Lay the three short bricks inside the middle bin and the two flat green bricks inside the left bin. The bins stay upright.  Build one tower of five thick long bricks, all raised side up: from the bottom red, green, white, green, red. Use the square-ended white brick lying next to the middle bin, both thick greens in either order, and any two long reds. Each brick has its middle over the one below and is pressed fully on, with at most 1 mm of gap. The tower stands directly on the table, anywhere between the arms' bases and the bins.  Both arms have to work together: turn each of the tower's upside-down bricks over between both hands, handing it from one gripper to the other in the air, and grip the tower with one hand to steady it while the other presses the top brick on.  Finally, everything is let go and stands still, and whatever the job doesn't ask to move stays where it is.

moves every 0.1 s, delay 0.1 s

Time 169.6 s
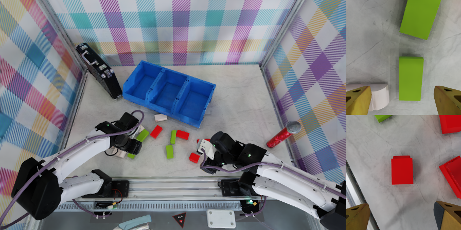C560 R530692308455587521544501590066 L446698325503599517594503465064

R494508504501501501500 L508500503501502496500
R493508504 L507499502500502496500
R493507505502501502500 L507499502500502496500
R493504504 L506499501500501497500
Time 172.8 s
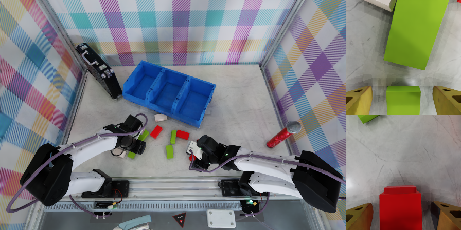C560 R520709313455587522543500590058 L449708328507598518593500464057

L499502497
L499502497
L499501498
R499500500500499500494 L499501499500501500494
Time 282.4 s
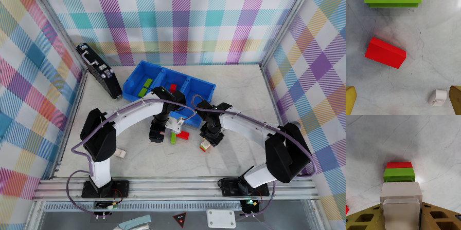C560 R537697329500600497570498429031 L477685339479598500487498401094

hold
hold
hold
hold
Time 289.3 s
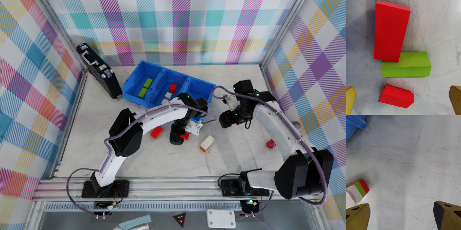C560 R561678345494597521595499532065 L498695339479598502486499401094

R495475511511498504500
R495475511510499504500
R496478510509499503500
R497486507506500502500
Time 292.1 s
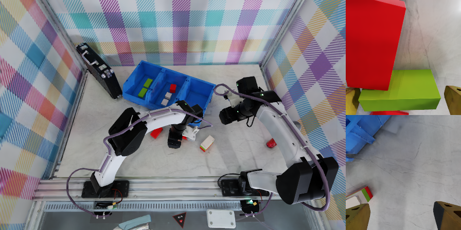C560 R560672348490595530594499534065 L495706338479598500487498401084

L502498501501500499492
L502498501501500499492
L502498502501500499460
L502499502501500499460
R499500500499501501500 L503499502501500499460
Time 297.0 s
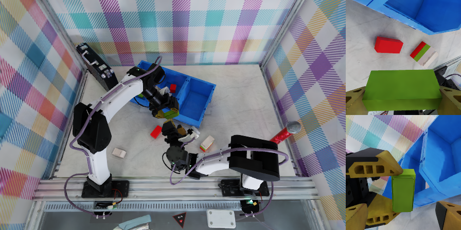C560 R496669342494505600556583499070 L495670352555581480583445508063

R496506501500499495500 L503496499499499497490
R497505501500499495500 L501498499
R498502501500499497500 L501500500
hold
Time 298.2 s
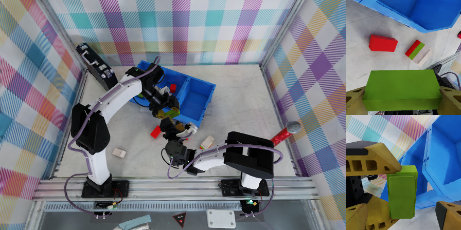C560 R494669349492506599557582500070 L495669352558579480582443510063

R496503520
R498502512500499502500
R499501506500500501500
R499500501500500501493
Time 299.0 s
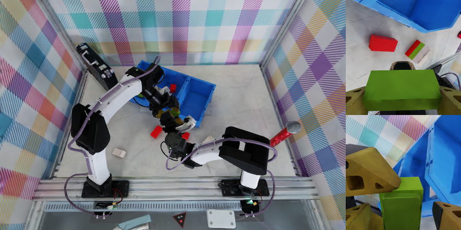C560 R493670355492506599556583499063 L495669352558579480582443510063

hold
R500500499500500501492
R500500499500500501492
hold
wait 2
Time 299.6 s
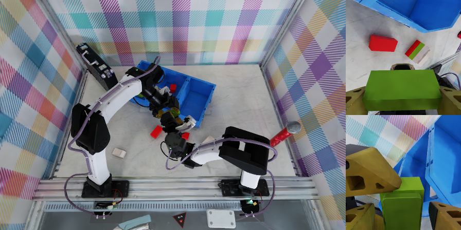C560 R493670355492506599556583499056 L495669352558579480582443510063

hold
R500500500500500501489
R500500500500500501489
R500500500500500501460
R500500501500500500460
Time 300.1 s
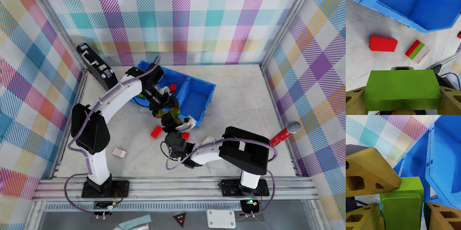C560 R493670355492506599556583499031 L495669352558579480582443510063

R500500501500499500470
R499500501500499500470
R499500500500499500470 L499500500500500500524
L499500500500500500524
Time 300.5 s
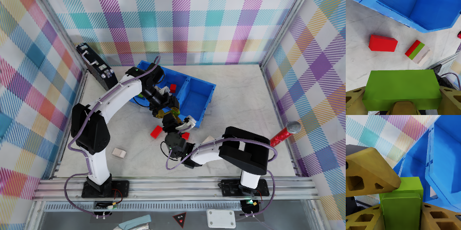C560 R493670355492506599556583499031 L495669352558579480582443510064

R500502501499500500490 L497500498499501501521
R503504501499501499490 L496500496498501502500
R508511489496501496490 L490491499500500502500
R512519476493501492490 L484483502501499503500
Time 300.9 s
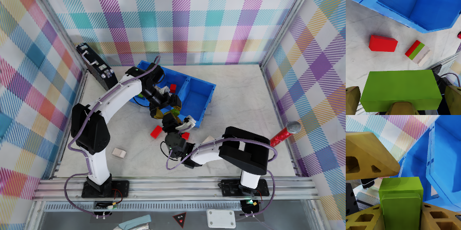C560 R493670355491506599554584499031 L495668352557579480582443510085

R516523471491501490490 L481480503501499503500
R524519469486501489490 L486484503502500502500
R534513475481503490490 L492491500502501501500
R544512479476506489490 L495498500501500502500
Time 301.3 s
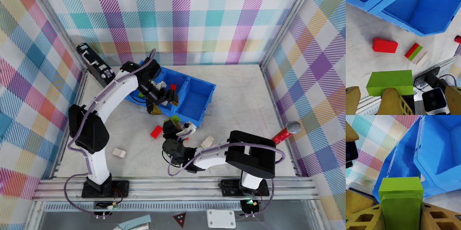C560 R494675347488516598558581494031 L492664355557580483582444510085

R547517479473505487490 L495499503501498503500
R546521478470504486490 L492504501502491507500
R548522477469504485490 L489509499502484512500
R533511487473501491490 L488515495502480515500
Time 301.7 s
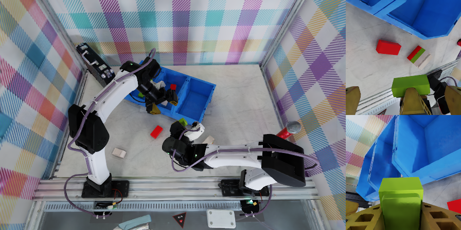C560 R503676341491542590560574471031 L490666356552584487585449516085

R518499498477499496490 L489515494504478516500
R518498496477498497490 L491515495506477515500
R523501489475497495490 L489516497507476516500
R531507481473497492490 L487517498507475516505
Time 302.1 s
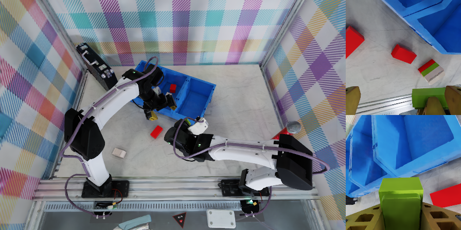C560 R506676341489561578560567456031 L487672352539592497588464532085

R536511478471497490490 L486517498507475517505
R537511477470498490490 L485517496506475517500
R538510476470497490490 L484517495506475518500
R537509474470497491490 L482521493504476519500
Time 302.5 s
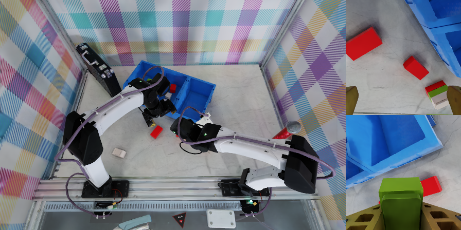C560 R513679338491581558562551440031 L485679350522597506584478549089

R537508473470496490490 L480526491503478520500
R537507472470495490490 L481527490502480520500
R536507471469494490490 L481529488501481521500
R537510469468493489490 L484529490501482520505
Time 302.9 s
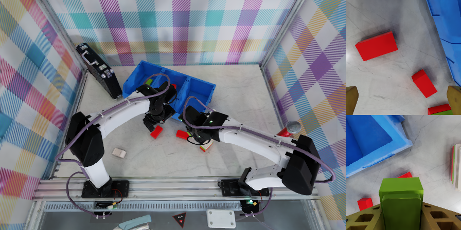C560 R519680335492592539563535431031 L483683349508599512577486562089

R536512468467492489490 L483528489501483521505
R535516467470493489490 L480526489500484519500
R533516468474493489490 L478523490500486517500
R530515469478493490490 L477519491499488515500
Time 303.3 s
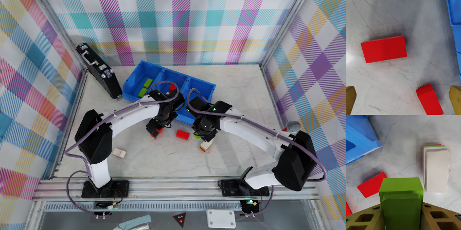C560 R527684331495599512566512426031 L482690347492599515567494574094

R527513472481494490490 L477518491499491514500
R526511474484495491490 L479517489498493513500
R523511478488496492490 L480518490497496511500
R520510482491497493490 L482518492497497510500
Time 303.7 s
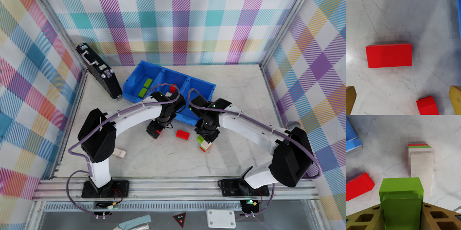C560 R529686329496600503569505427031 L480692347487598515561496579094

R519511485492498493490 L482518494498498508500
R516510488494498494490 L484518497499498507500
R515511491495498495490 L485518499500498506500
R513510492495498496490 L488515500500499506500
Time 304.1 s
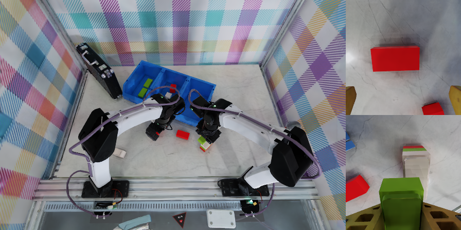C560 R531688329497600502569503428031 L479694346486598514560498580094

R512508492496499496490 L488513500500499506500
R511507490495498495490 L487511499499499506500
R511506489495498495490 L486511498499499506500
R512506488495498495490 L486511497498499507500
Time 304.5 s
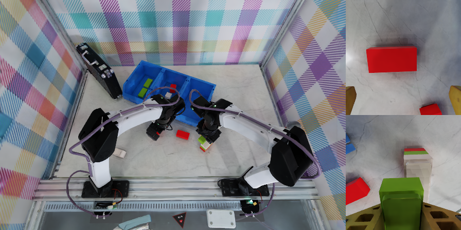C560 R531689330497600502569504428031 L479695347487598515560496580094

R512505488495498495490 L486511496498499507500
R511504489496499495490 L488509497499499506500
R509502491496499496490 L491505497499499504500
R508501492497500496490 L494502498
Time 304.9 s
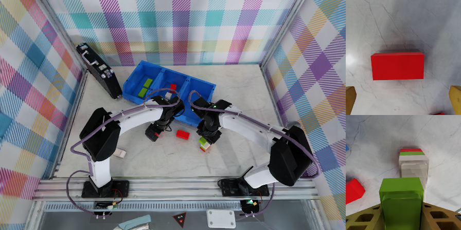C560 R532690328498600500570501428031 L477698346482597514560499580094

R507500493497500497490 L497500499
R506500495498500498490 L498500499
R504500497
R502500499
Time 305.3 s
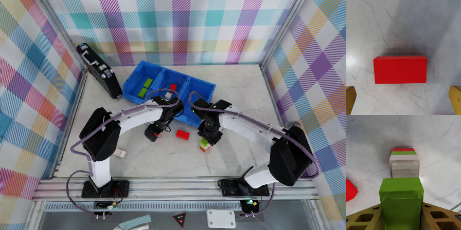C560 R533690327500600498570498429031 L476698347481597514559500580094

hold
hold
hold
hold
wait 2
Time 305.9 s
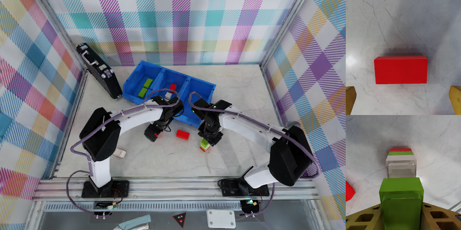C560 R534690326501600497570497429031 L476698346481597514559500581094

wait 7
R502502502
R503504503
R503505504
R502506505502499500490
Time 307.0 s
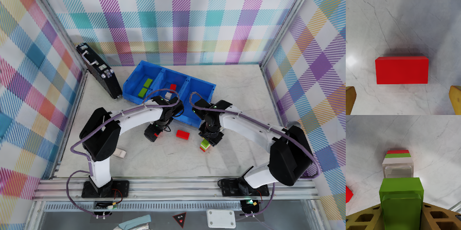C560 R535691326502600496569496428031 L476698346481597514559500581094

R501507507503499501490
R500507508504499501490
R498505509504499502490
R495502509505499502490
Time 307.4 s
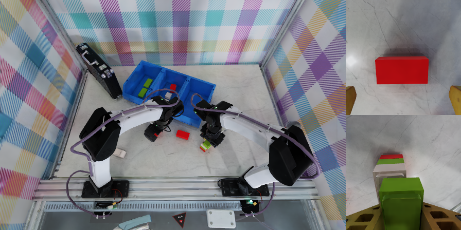C560 R537693326503600495569494428031 L476698346481597514559500581094

R495501509504499502490
R495500508504499502490
R495500508504499502490
R496500507503500502490
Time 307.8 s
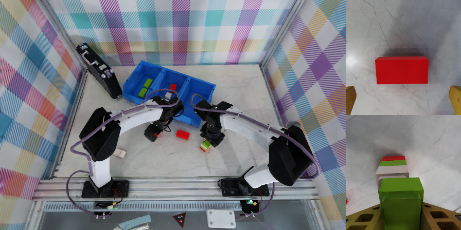C560 R536693327502600497570496429031 L476698346481597514559500581094

R497500504
R498500502
hold
hold
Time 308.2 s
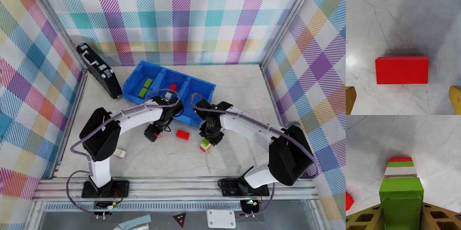C560 R536693328501600499570499429031 L476698346481597514559500581094

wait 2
R501502499
R501504500
R501506500
R500507501
R500506501
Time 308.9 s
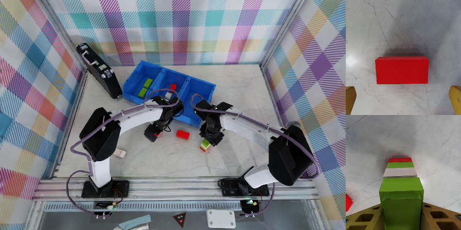C560 R536694328501600499570498429031 L476698346481597514559500581094

R500506501
R500506501
R500506501
R500506501
R500506501
R500506501
R500506501
R500509501
R500512501
R500514501
R500516500
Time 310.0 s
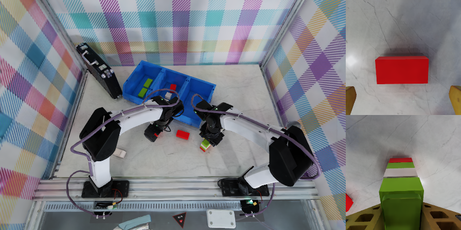C560 R536695328500600500570500429031 L476698346481597514559500581094

R500516500
R501519499
R501519499
R501519499
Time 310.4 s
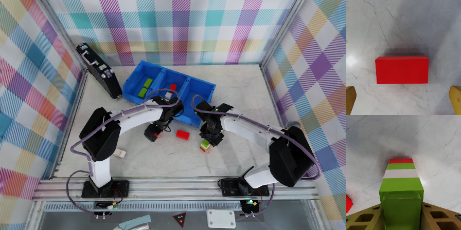C560 R536695328500600500570500429031 L476698346481597514559500581094

R501519499
R501519499498500498490
R501518499498500498490
R501518499498500498490
R501518499497500498490
R501518499497500498490
R501519499497500498490 L499511504
R501518499497500498490 L497522508501500499500
R501518499497500498490 L495529509
R501518499497500498490 L495533506
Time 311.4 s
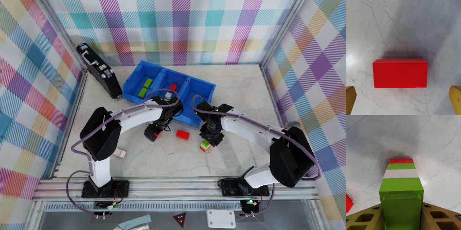C560 R536695328499600501570501429031 L474701348481597513558500582094

R502518497497500497490 L499526504
R503518496496500497490 L502520504502502498500
R501504499499500499490 L502513502501502499500
R499489502502501501490 L500509500
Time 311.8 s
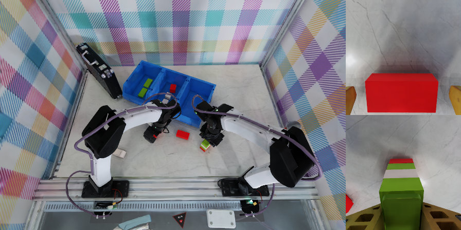C560 R536695328499600501570501429031 L474706348481597514558500582094

R499488502 L499508499
R497488504503501502536 L499507499500501501494
R496489506503500502536 L499507499500501501494
R499491502501500501530 L499507499500501501491
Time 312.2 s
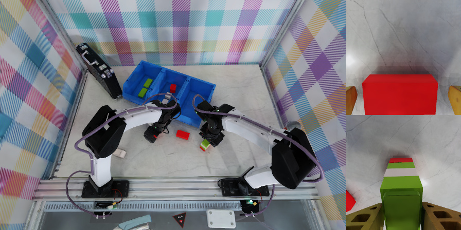C560 R536694328498600502570503429064 L474707348481597514558500582089

R501492498499500500500 L499507499500501501494
R498478498499499502500 L499506499500501500490
R496465498499498503500 L499504500500501500493
R491457498504496510500 L500502501500501500460
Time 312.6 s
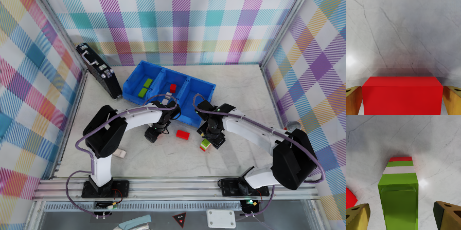C560 R535691329497600504570505429065 L473708348481597513558500581077

R488459495507494515500 L501501502501501500460
R487469490507493518500 L499501499499500501460
R484478491507492520500 L497501496498500502460
R483488492506492519500 L501486495497500499460
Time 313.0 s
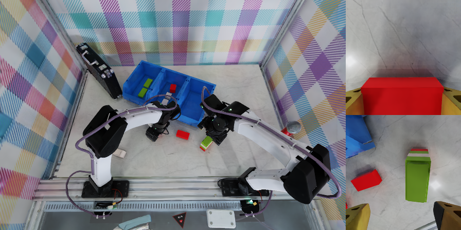C560 R533679330484598515571522433065 L473709348481597514559500581063

R481491497507492519500 L504472494497501496490
R478489502509492519500 L508458494496501493490
R475486504511491522500 L512448493494500486490
R472483505513491524500 L513441493493498479490
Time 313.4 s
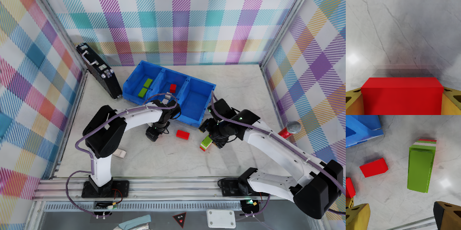C560 R531678327469593521571538440065 L475704347484598509559502580063

R471480505515490526500 L512444490491497475490
R469478506516489527500 L512451487489497474490
R468476507517489528500 L515456485488498473490
R467474508518489528500 L518457485488499472490
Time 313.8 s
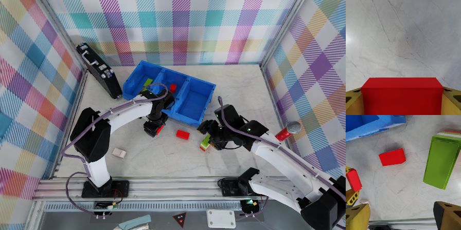C560 R527676327450581530564558450065 L477694346505600500555497583063

R467471508519488529505 L519455486489499470490
R468468508519488529505 L520452487490499469490
R468466508520488529500 L521450487491499469490
R468463507521487529500 L521450486490499469490
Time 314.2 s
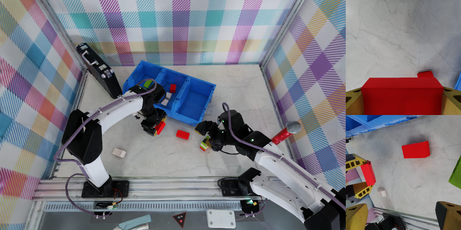C560 R522675327434567535555574461070 L479687344526596491551494586063

R468462506521487530500 L520451485490499469490
R469459506521488531500 L519450485489498469490
R470457504522488531500 L519450485490498468490
R471454504522488532500 L518450484489499468490
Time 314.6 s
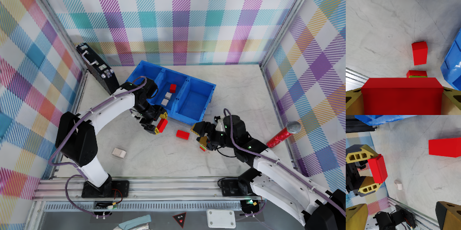C560 R516673328420547538540588476070 L483679342549585483546491588063

R471455501522487533500 L519455486490498468490
R470458498521487533500 L520458490491497467490
R470461497520487531500 L518459490492497468490
R471457497521489529500 L516457492493497470490
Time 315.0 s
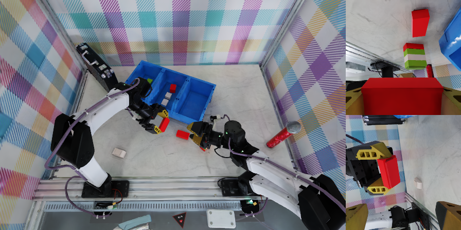C560 R509673331410522537519597488070 L487673339571566475540492591063

R477452495521490525500 L513460494496498476490
R482449496520493521500 L512462495497498479490
R486453497517495516500 L510465494497499481490
R486465498512495512500 L508467494497499483490
